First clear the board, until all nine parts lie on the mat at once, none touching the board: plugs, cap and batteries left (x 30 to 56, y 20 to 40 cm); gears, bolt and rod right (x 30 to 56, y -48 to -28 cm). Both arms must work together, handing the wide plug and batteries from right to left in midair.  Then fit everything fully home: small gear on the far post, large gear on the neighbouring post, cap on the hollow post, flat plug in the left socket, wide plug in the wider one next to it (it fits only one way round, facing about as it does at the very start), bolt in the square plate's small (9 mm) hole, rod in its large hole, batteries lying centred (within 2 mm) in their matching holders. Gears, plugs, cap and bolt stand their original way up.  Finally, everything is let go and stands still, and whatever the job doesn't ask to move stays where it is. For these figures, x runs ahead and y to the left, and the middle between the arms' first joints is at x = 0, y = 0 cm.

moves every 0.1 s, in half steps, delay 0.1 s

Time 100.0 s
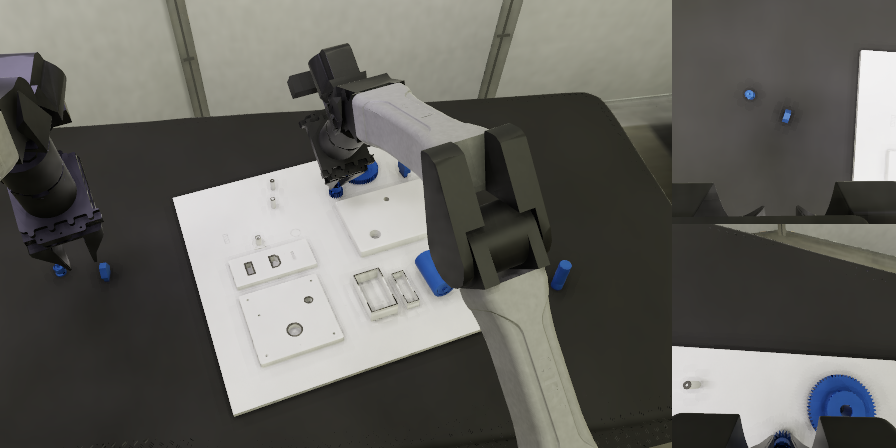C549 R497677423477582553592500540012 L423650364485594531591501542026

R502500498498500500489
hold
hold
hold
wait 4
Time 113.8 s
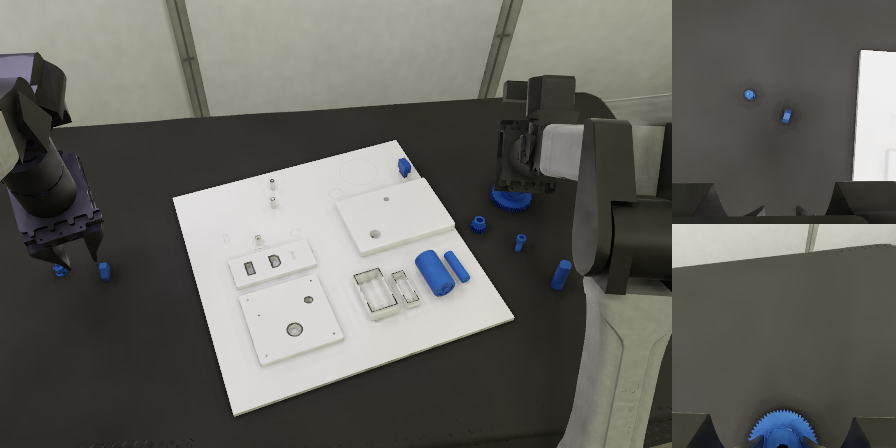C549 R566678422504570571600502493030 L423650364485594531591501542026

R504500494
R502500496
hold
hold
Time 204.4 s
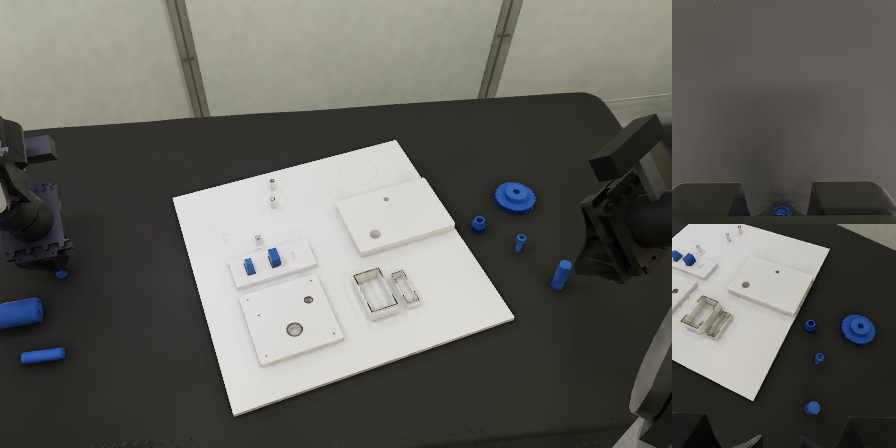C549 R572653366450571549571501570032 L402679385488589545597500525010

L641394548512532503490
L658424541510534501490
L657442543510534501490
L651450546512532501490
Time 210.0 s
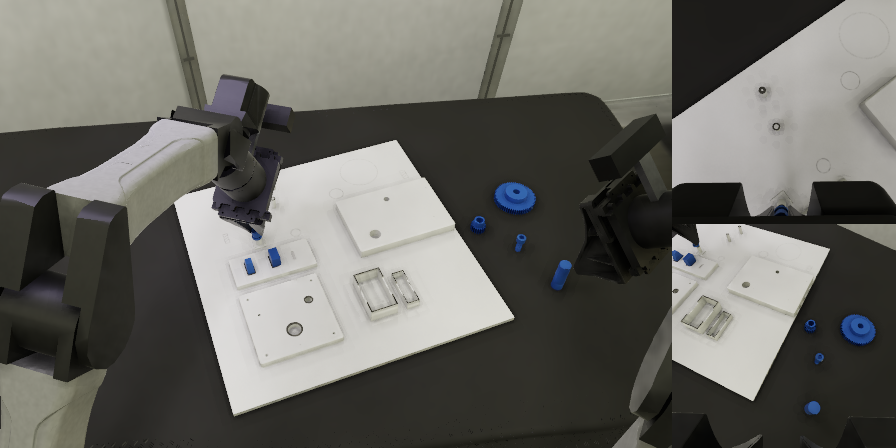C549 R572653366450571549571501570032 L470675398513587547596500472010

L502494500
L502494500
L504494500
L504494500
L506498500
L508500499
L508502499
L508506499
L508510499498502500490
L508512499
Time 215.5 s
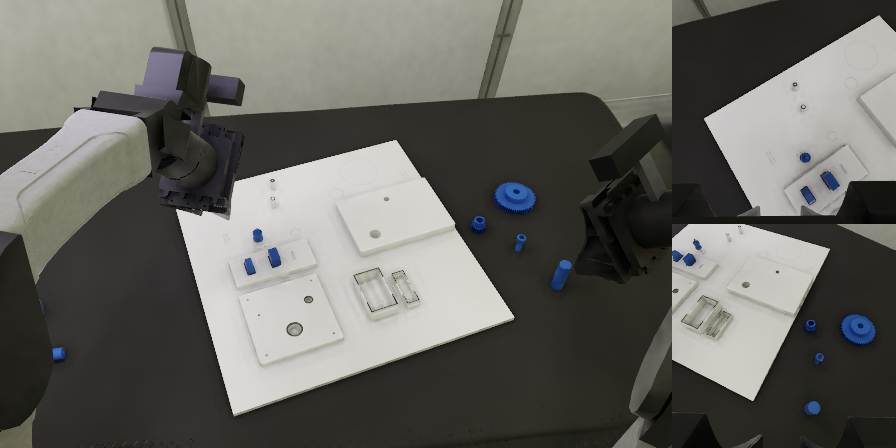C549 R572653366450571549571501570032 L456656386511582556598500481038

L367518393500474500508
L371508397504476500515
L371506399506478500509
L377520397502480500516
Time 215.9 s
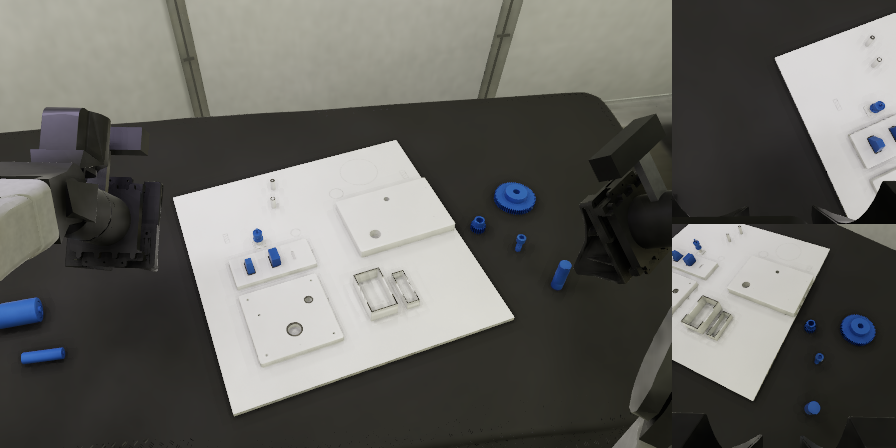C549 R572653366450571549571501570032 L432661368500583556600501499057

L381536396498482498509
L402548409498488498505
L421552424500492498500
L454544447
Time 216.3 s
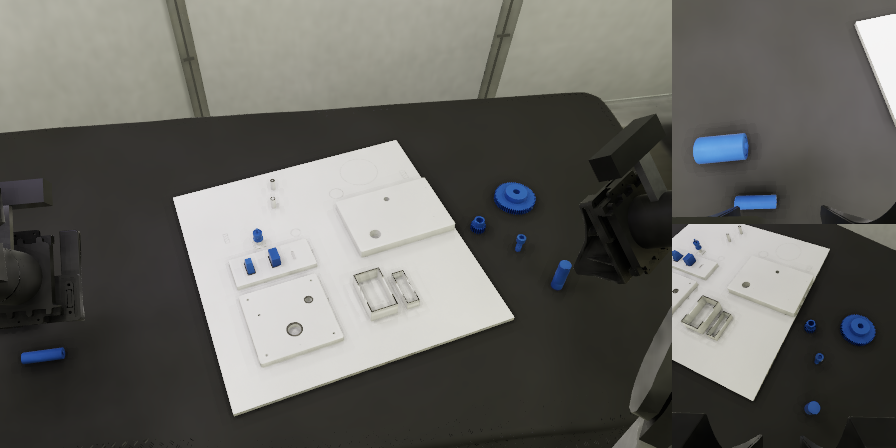C549 R572653366450571549571501570032 L413665354491583555599502513069

L471536460502502496500
L490518477504504496500
L499506488504504498500
L506498494504506498500
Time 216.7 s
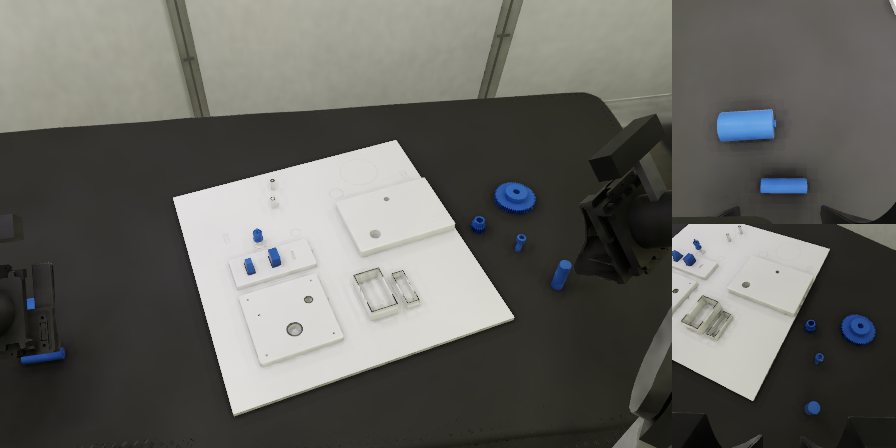C549 R572653366450571549571501570032 L405672347490583554599501517069

L504498496504504498500
L504500494
L504500494
L504500494
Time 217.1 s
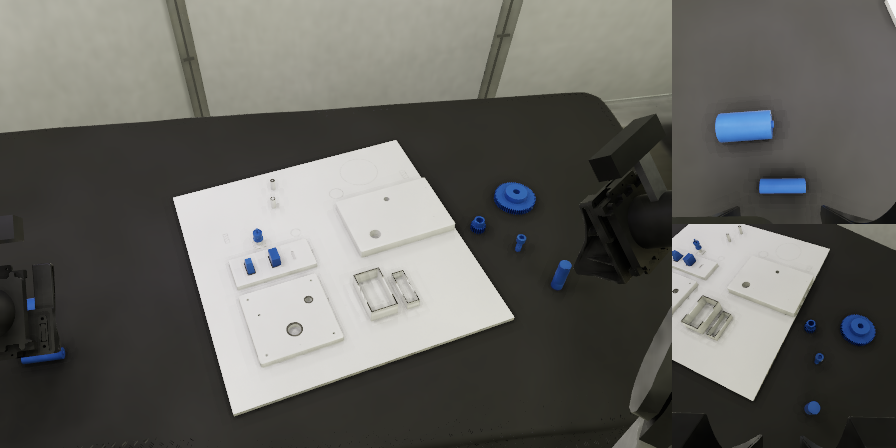C549 R572653366450571549571501570032 L405672347491583555599501515069

hold
hold
hold
hold
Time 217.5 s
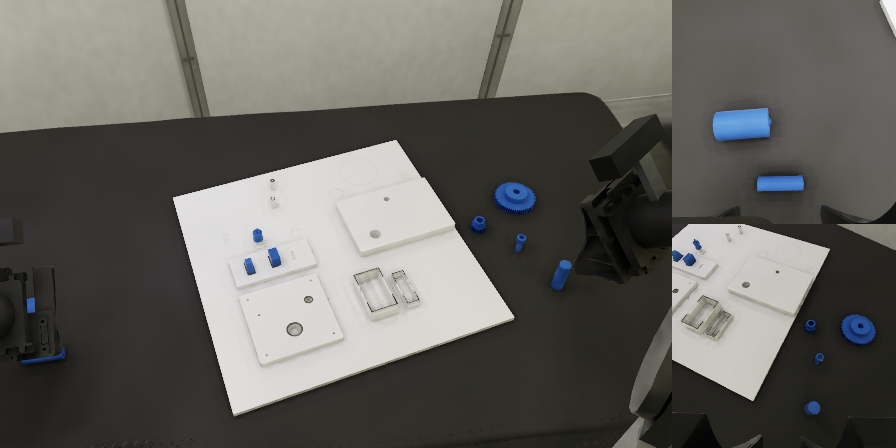C549 R572653366450571549571501570032 L406672347492582556599500514069

hold
L499512508
L499522514
L499532516
L503544510492500497500
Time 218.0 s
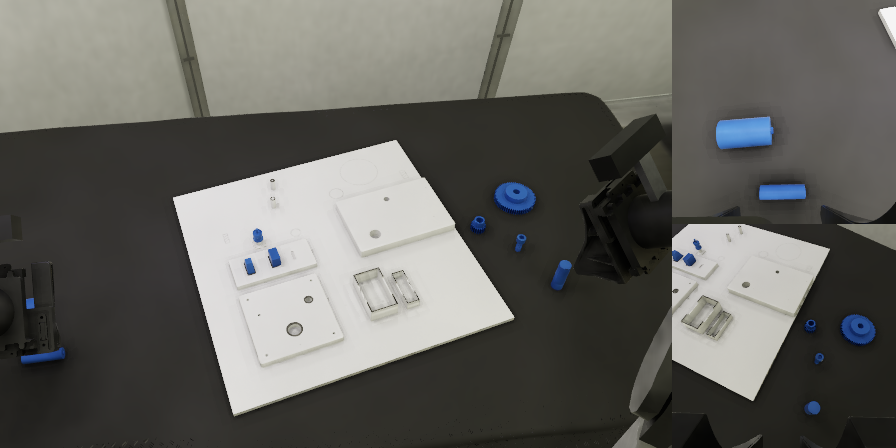C549 R572653366450571549571501570032 L405671349491580559599501514069

L506544506490500497500
L506538504492500497500
L506534504494498498500
L506534504492498497500
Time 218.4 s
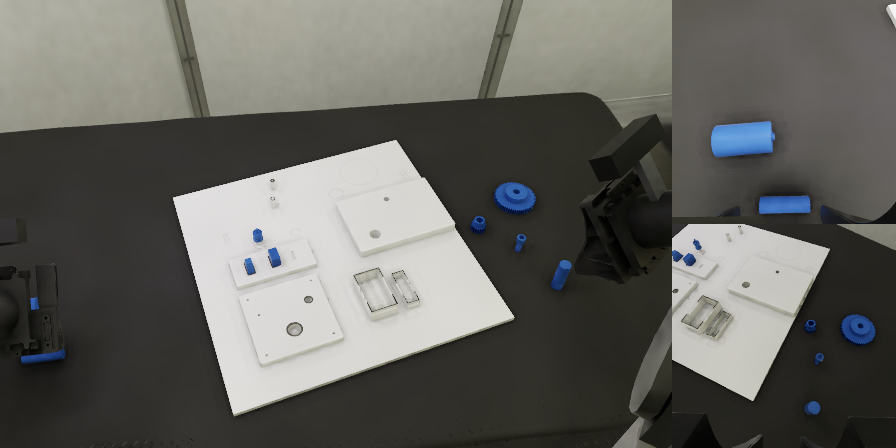C549 R572653366450571549571501570032 L404675351491580559599501514069

L508536505492498497500
L508534505492498497500
L508526503492498497500
L510524499492498497500
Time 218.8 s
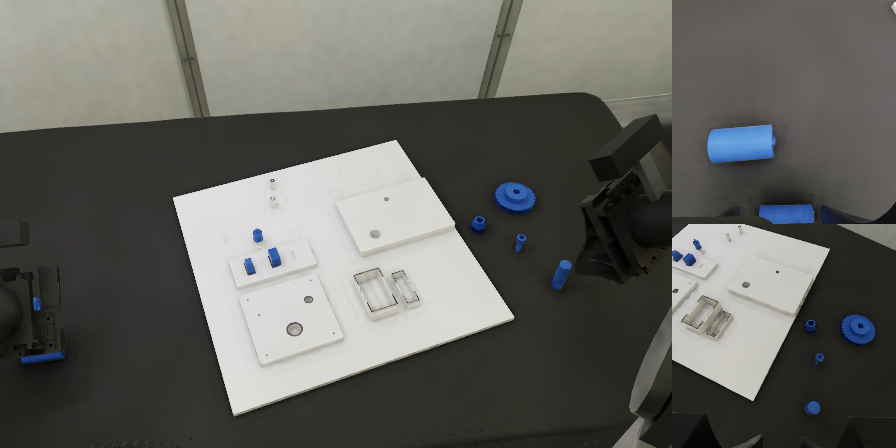C549 R572653366450571549571501570032 L404678352491580559599501514069

L510520499492498497500
L510518499494498498500
L508518499494498498500
L508518499494498498500
L506516498494498500500
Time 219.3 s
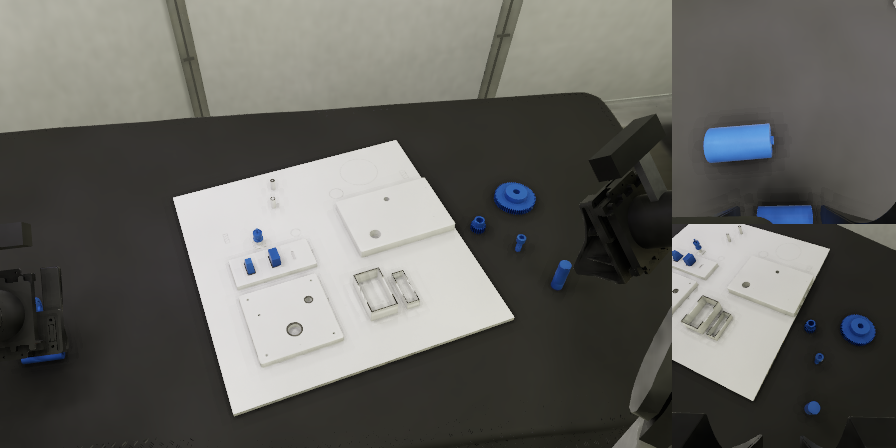C549 R572653366450571549571501570032 L404679352491581558599500515069

L504508498
hold
hold
hold
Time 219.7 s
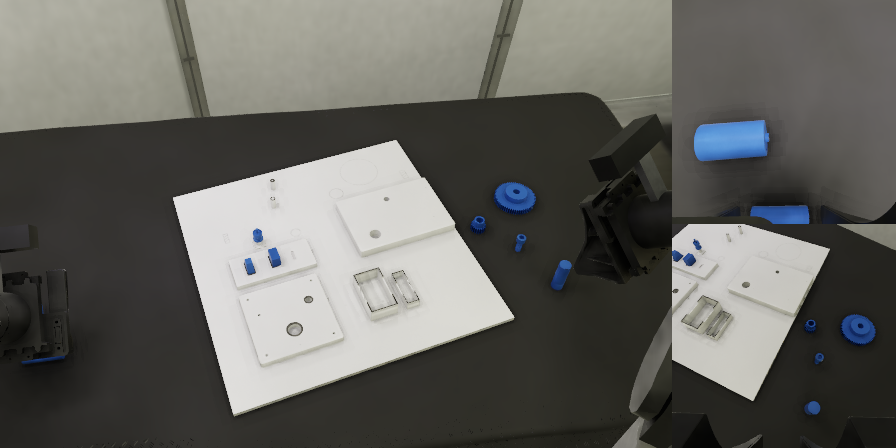C549 R572653366450571549571501570032 L405680352491582556599500515069

hold
hold
L500500500500502500464
L500500500500502500464
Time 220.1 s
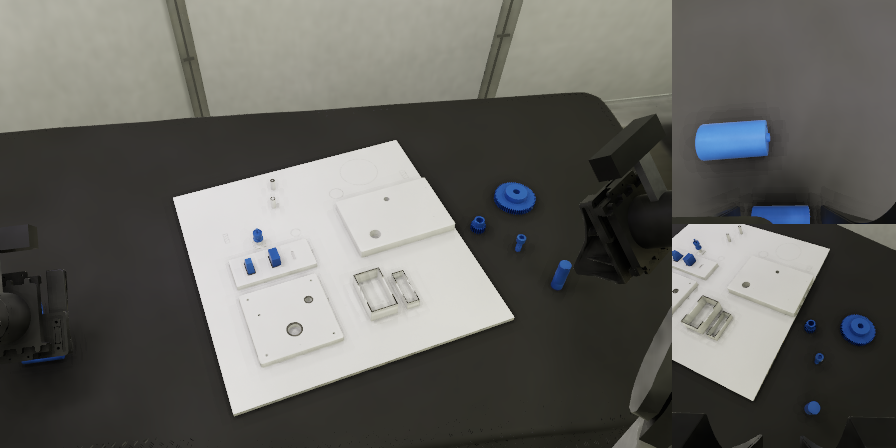C549 R572653366450571549571501570032 L405680352491582556599500515069

L500500500500502500479
L500500500500502500489
L500500500500502500489
L500500500500500500489
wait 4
L501454518510502503490
L502410534520504507490
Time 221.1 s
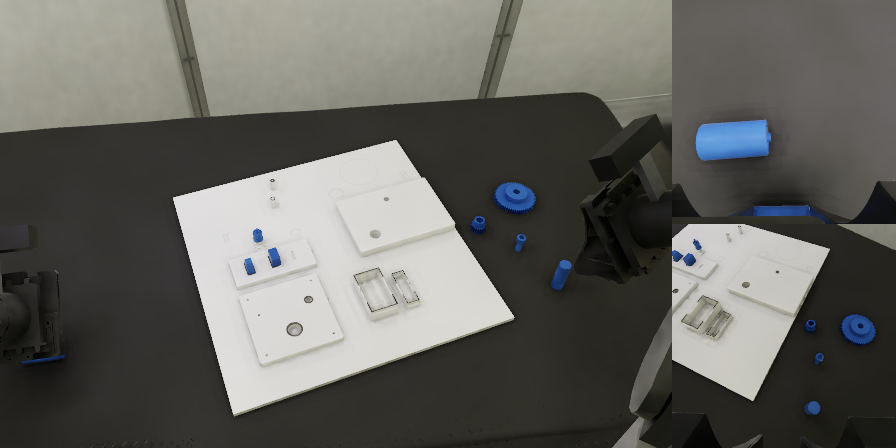C549 R572653366450571549571501570032 L405680352491582556599501516046

L537380543518516505490
L568358555518526505490
L613386552512540503490
L644426538506548500490
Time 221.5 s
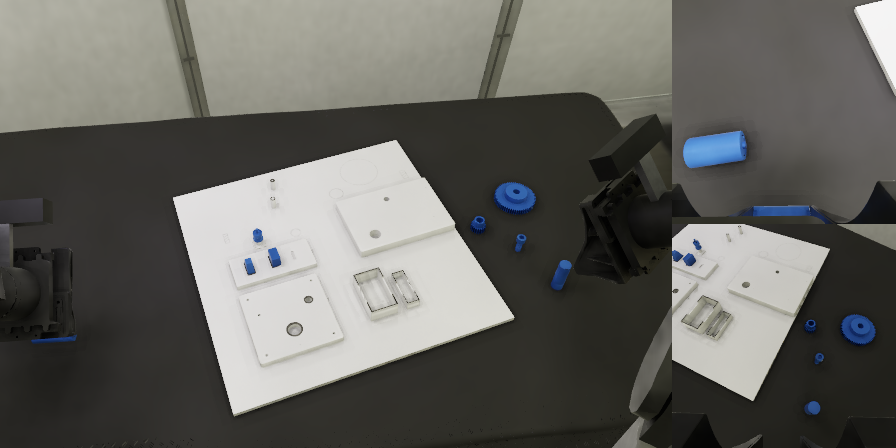C549 R572653366450571549571501570032 L414669354497582556600500505046

L660456535504552500490
L662462541506552500490
L661462555510552499490
L661466555510552499490
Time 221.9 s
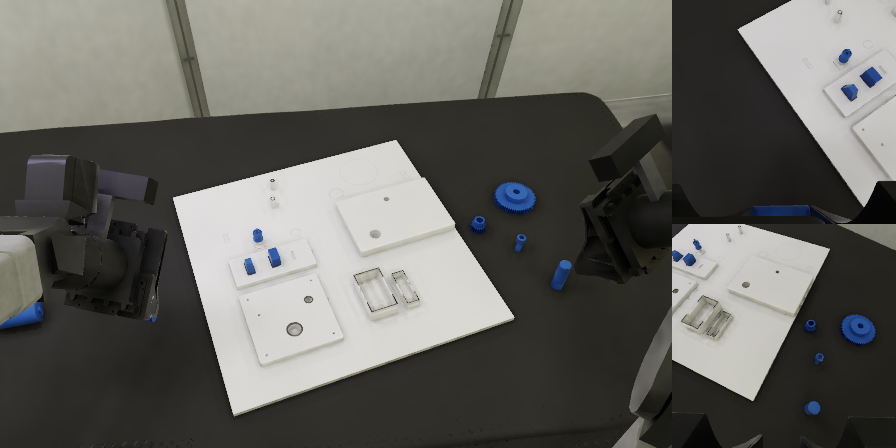C549 R572653366450571549571501570032 L441664359514583554597500474046

L663468553510554499490
L669466554510554497490
L673462554510556497490
L675462554512556495490
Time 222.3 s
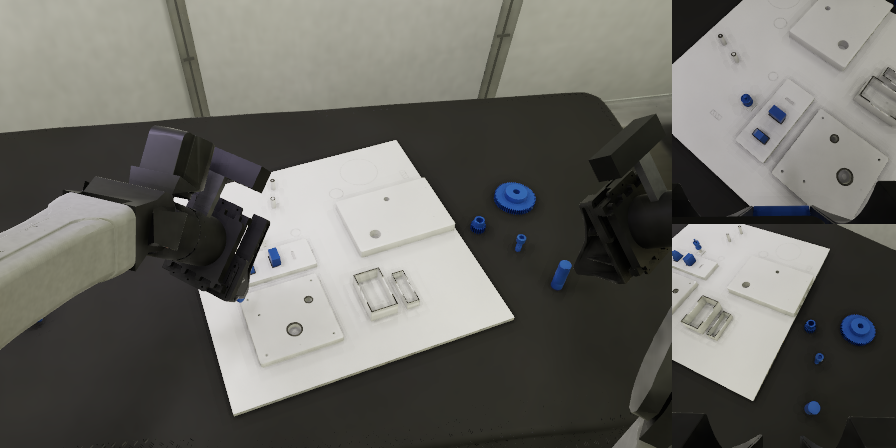C549 R572653366450571549571501570032 L465663365528582550586501450046

L677462552512558495490
L677464550512558495490
L666494535506560498490
L655524519500560502490
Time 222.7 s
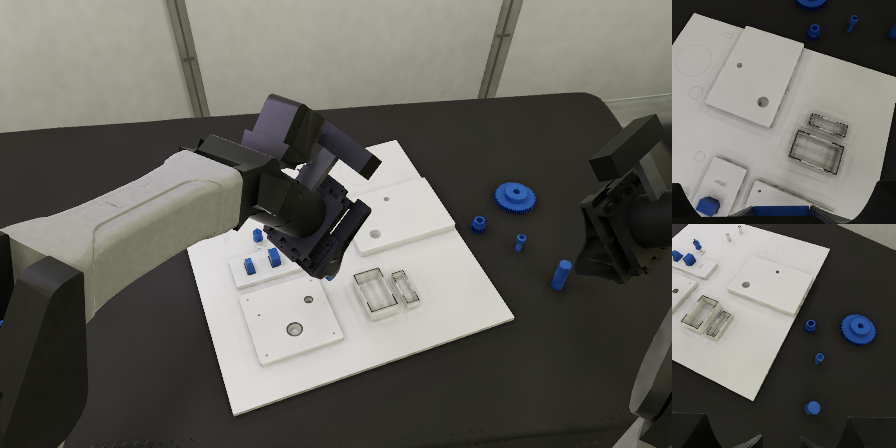C549 R572653366450571549571501570032 L498661373545580539564502423046

L624552508496550504490
L602566507496542502490
L572550509500530498490
L551528516504522496490
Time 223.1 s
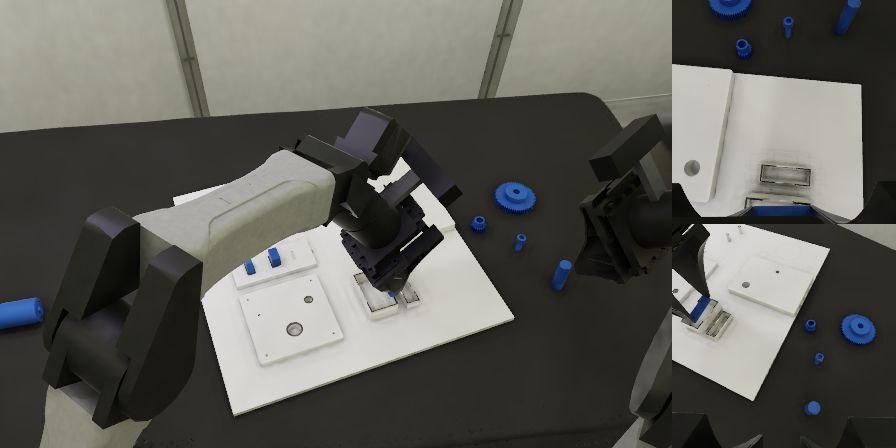C549 R572653366450571549571501570032 L517672374550584523543499410046

L533506512504514494490
L524504508502510496490
L518490507504506496490
L517488509504504496490
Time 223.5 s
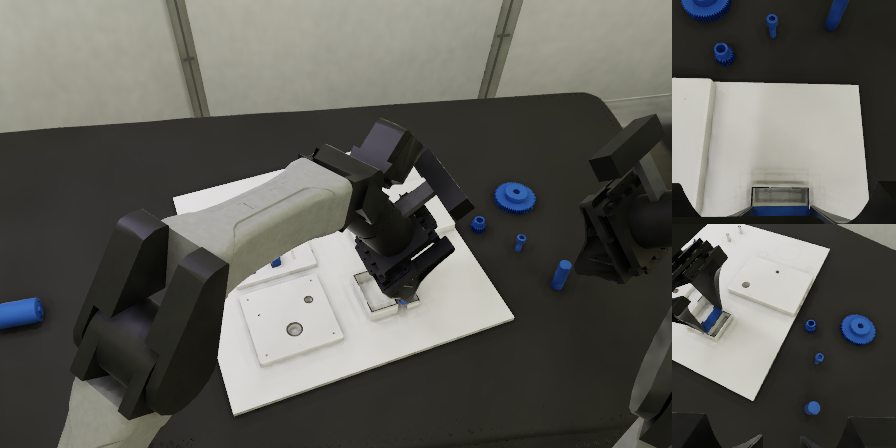C549 R572653366450571549571501570032 L521676374551584520537499407046

L516488507504504496490
L516488507504504496490
L514490507502504496490
L510492505
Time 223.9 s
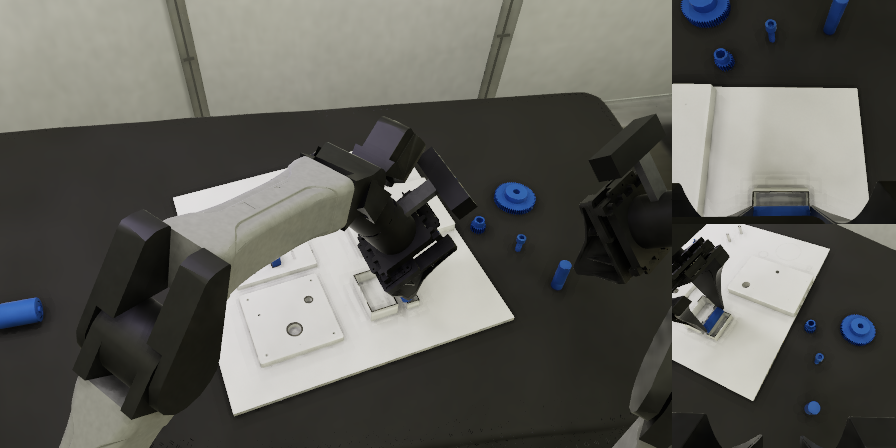C549 R572653366450571549571501570032 L522675375552583520536500407046

L502496502
hold
L496500500
L496500500
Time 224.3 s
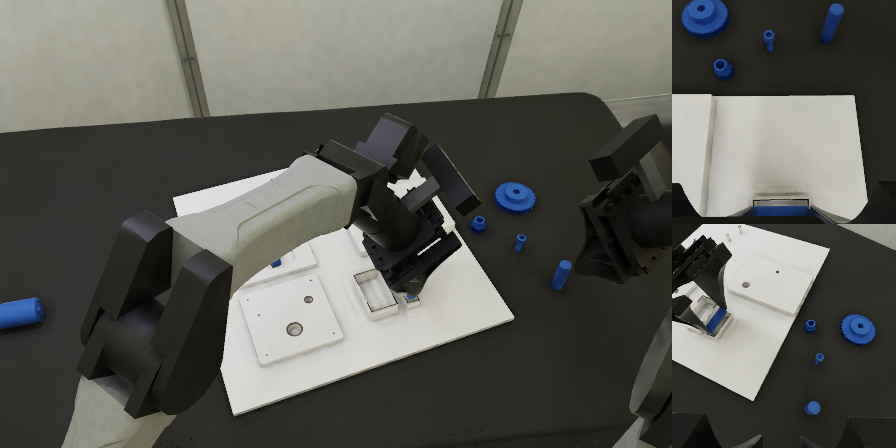C549 R572653366450571549571501570032 L523674375553582520535500406046

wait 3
L498504502
L500508502
L500512502
L498514502
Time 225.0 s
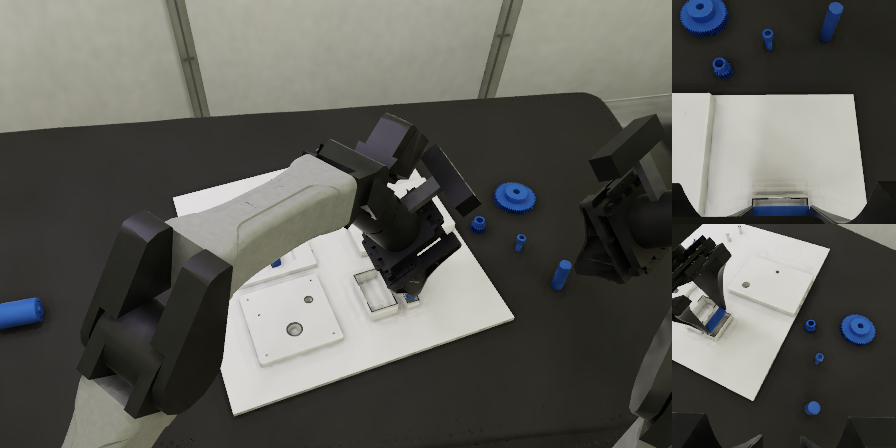C549 R572653366450571549571501570032 L523674375553582520535500406046

L498516502498498502490
L500518502
L500516502
L500508502
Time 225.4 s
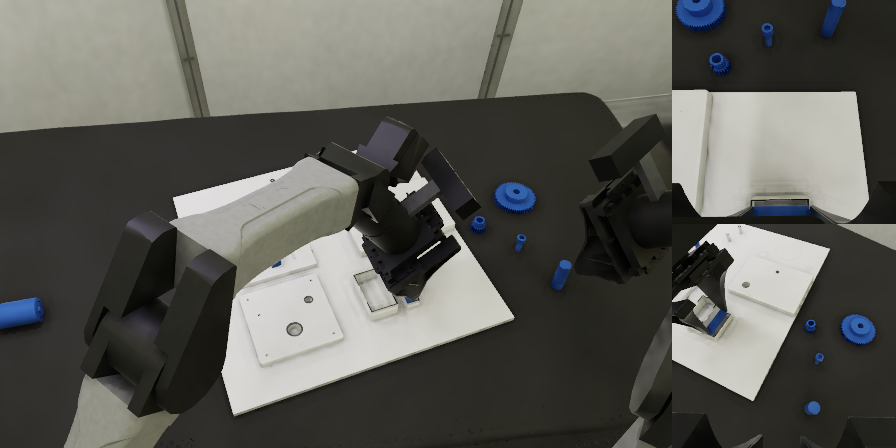C549 R572653366450571549571501570032 L523676375553583519535499406046

L498508502
L498508502
L498508502
L498508502
L498508502
L498508502
L498506500
L498504500
